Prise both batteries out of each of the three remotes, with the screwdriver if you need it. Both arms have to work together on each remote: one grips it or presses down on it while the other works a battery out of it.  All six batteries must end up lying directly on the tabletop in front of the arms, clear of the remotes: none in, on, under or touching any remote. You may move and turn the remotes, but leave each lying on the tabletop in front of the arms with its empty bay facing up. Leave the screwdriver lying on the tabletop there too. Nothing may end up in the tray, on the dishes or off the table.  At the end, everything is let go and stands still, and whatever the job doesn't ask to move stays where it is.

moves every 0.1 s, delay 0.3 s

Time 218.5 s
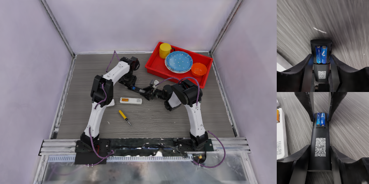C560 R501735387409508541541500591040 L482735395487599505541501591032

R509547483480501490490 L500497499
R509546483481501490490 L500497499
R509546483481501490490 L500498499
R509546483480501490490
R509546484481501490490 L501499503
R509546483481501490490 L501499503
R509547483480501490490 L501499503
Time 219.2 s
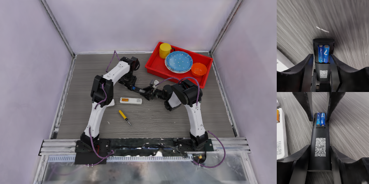C560 R501735387409508541541500591040 L482735394486599504541502591032

R509547483480501490490 L501499504
R509546483481501490490 L502499504
R509547483480501490490 L501499504
R509546483480501490490 L501500503
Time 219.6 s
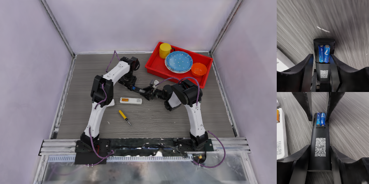C560 R501735387409508541541500591040 L482735393486599504541503591032

R509546484481501490490 L501501503
R509547483480501490490 L501501502
R509547483480501490490 L501501502
R509546483480501490490 L501501502
R509547483480501490490
R509547483480501490490
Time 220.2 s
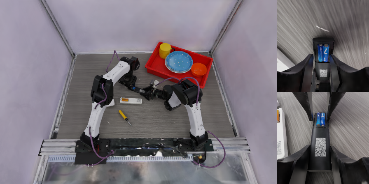C560 R501735387409508541541500591040 L482734394486599504541502591032

R509547483480501490490
R509547483480501490490
R509546483480501490490
R509547483480501490490 L497501500499500500489
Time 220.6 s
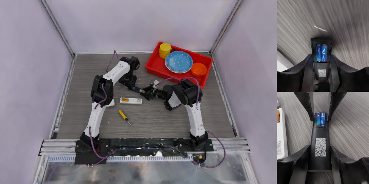C560 R501735387409508541541500591040 L483734394487599505541501591032

R509547483480501490490 L494500502499500500489
R509546483481501490490 L495506501499500500492
R509546483480501490490 L497511500
R509546483480501490490 L496514500
